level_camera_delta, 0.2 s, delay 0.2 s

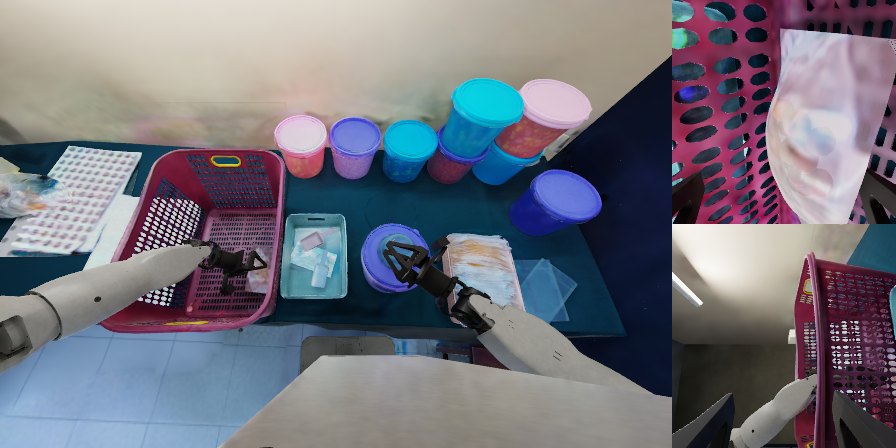R 127 541 198, -77 1 64, 0 100 0, 59. L -288 825 235, 62 79 0, -79 62 0, 90. Base. Head 0 63. Camera 894, 0 90 44, 100 0 0

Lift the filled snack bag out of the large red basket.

R500500500500500500501 L504496501500499495494
